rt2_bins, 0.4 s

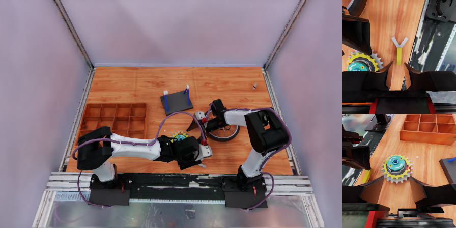R 213 -67 55, -26 92 -30, 97 25 -6, 80. L 87 -58 52, 12 -57 -81, -98 -20 0, 35. Camera -181 8 936, 51 3 -86, 2 -100 -2

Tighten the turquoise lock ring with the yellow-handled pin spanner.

0 128 128 128 128 128 128 21 128 128 129 128 128 129 158
